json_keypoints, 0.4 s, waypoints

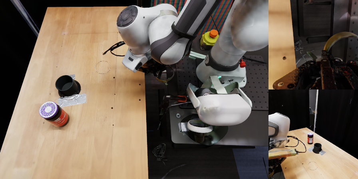R 266 43 74, -32 -8 -94, -94 -4 33, 4. Camera 326 463 725, 4 -45 -89, -100 -7 -1
{"arm": {"points": [304.5, 52.7, 186.9, 277.3, 43.5, 69.7, 254.4, 42.6, 77.6]}}

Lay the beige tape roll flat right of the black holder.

{"arm": {"points": [452.7, 6.4, 206.5, 436.7, 2.7, 87.2, 417.1, 6.1, 91.5]}}
